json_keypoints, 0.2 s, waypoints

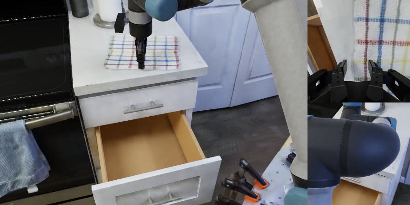R 684 -221 35, 0 0 -100, 50 -87 0, 42. Camera 199 470 584, 40 -63 -66, -85 -53 0
{"arm": {"points": [684.0, -220.9, 155.1, 668.8, -194.2, 35.0, 700.0, -248.0, 35.2]}}

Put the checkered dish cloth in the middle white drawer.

{"arm": {"points": [685.4, -219.6, 151.0, 669.5, -192.4, 31.1, 701.1, -246.1, 30.9]}}
